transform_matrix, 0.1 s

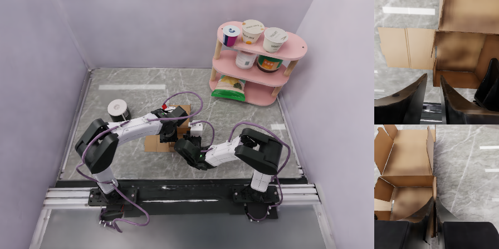R 268 -36 63, 93 0 -36, 0 -100 0, 6. L 244 72 76, 38 3 -92, 4 -100 -1, 25. Camera -187 17 949, 51 -3 -86, -2 -100 3
right matrix: 0.359 -0.004 0.933 0.268 -0.005 -1.000 -0.002 -0.036 0.933 -0.004 -0.359 0.063; gripper: 0.006
left matrix: 0.924 0.040 0.380 0.244 0.032 -0.999 0.027 0.072 0.381 -0.013 -0.924 0.076; gripper: 0.025

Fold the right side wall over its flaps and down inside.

right gripper: 0.000
left matrix: 0.847 0.029 0.531 0.248 0.102 -0.989 -0.108 0.096 0.522 0.145 -0.841 0.107; gripper: 0.034
